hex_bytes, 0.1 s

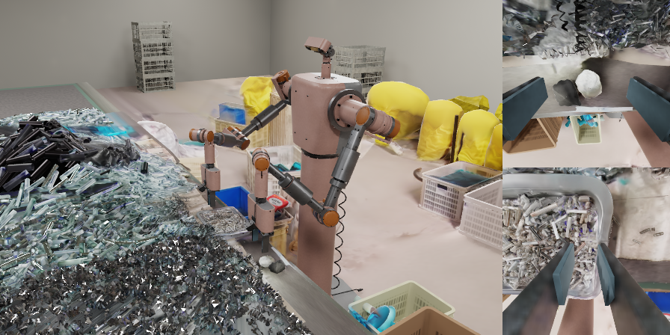R -171 801 1752, 2 100 -10, -41 10 91, 22. L 30 769 1350, -1 100 0, -38 0 92, 78. Camera 844, 0 34 94, 100 0 0

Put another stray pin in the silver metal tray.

85A92B7E87E18088A1B8B800800800800800800000
